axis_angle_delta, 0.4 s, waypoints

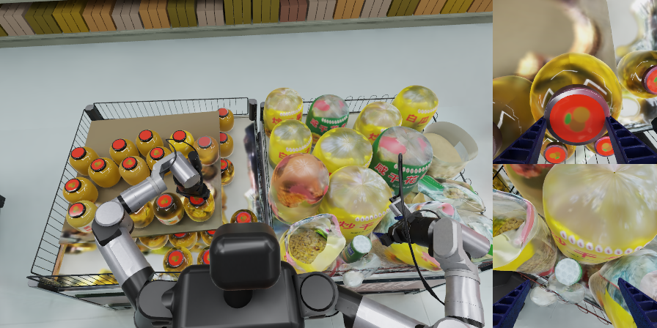R 234 -522 405, 48 25 -84, 48 -88 1, 103. L 442 173 288, 13 -2 -99, -20 -98 -1, 68. Camera -101 -34 1408, 53 -1 -85, -5 -100 -2

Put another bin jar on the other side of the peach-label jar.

left position: -0.1 0.0 -0.7; rotation: 0.18 0.94 0.29 0.2; gripper: 2.7
